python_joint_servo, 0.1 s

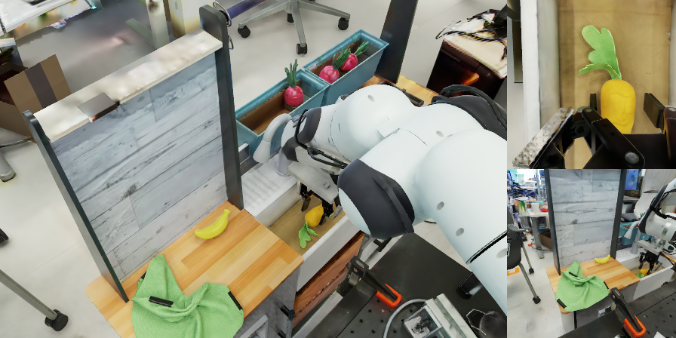R joints -13 82 -21 -68 49 131 31, 577 -274 -57, -2 27 -96, 100 6 -1, 54. Camera 182 290 910, 48 -43 -76, -67 -74 0
arm.servo_j([-0.235, 1.429, -0.360, -1.184, 0.850, 2.293, 0.538])
arm.gripper.move(0.054)

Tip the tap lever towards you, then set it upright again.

arm.servo_j([-0.249, 1.208, -0.323, -1.452, 0.955, 2.409, 0.333])
